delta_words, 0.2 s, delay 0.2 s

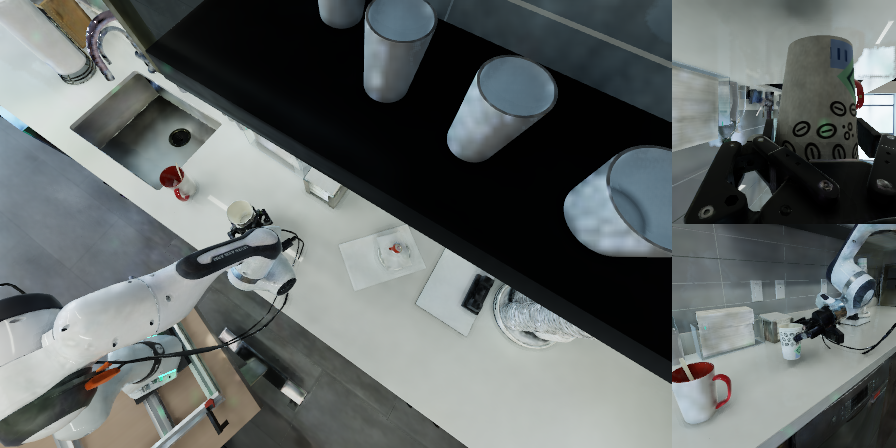R -327 871 305, -56 35 75, -80 1 -60, 82. Camera 982, 0 95 30, 100 0 0

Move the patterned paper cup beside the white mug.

R left 68 up 4 away 1 tipleft 1 close 1
